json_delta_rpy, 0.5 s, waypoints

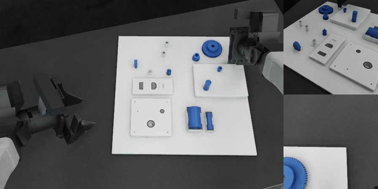R 555 -390 27, 66 -17 -74, -26 -97 -1, 32. L 471 76 90, 25 -88 -41, -96 -28 1, 73. Camera 169 6 763, 42 -11 -90, -27 -96 -1

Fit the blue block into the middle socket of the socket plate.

{"right": {"position": {"x": 7.8, "y": -2.2, "z": 3.4}, "rotation": {"roll": -0.9, "pitch": -2.3, "yaw": -0.5}}, "left": {"position": {"x": -0.2, "y": -0.1, "z": -0.2}, "rotation": {"roll": -0.1, "pitch": 0.1, "yaw": 0.0}}}
